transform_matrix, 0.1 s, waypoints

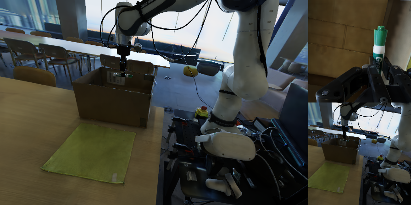R 586 -132 325, -1 1 -100, -21 98 1, 17. Camera 342 579 585, 4 -86 -50, -98 -13 14
matrix: -0.978 -0.208 -0.006 0.586 -0.208 0.978 0.010 -0.132 0.004 0.011 -1.000 0.325; gripper: 0.017

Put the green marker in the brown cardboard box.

matrix: -0.988 -0.152 -0.007 0.599 -0.152 0.988 -0.001 -0.206 0.007 0.000 -1.000 0.243; gripper: 0.001
